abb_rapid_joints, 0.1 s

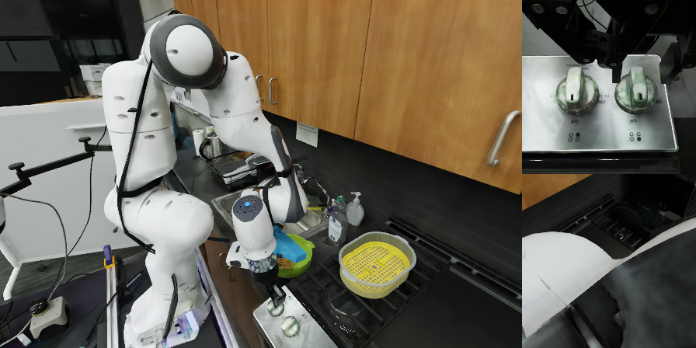R joints 38 4 -40 -169 122 177 53, 228 -84 259, 16 0 -99, -5 100 -1, 42. Camera -5 -503 912, 41 79 -46, 88 -48 -4
MoveAbsJ [37.7,4.4,-39.9,-168.8,121.9,177.1,53.3], vmax, fine, tool0;
g_MoveTo 42.0;

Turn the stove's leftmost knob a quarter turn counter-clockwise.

MoveAbsJ [37.5,3.1,-40.1,-169.3,121.0,177.2,53.5], vmax, fine, tool0;
g_MoveTo 41.7;
